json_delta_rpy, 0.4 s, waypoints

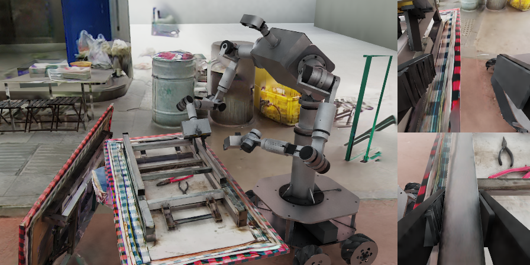R 353 -56 662, 3 72 -69, 100 -8 -3, 31. L 226 52 701, -5 -85 -53, -99 11 -7, 72. Camera 1001 1674 1430, -32 -88 -34, -94 35 0

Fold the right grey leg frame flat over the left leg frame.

{"right": {"position": {"x": -0.5, "y": 0.9, "z": 0.3}, "rotation": {"roll": 0.0, "pitch": -0.4, "yaw": 0.4}, "grip": 0.66}}
